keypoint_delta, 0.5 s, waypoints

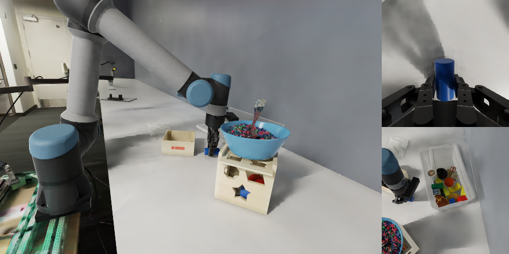R 97 327 693, -5 100 0, 5 0 -100, 27. Camera 355, 1 32 95, 100 -5 0

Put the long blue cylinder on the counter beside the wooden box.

R500503499498499516499499485
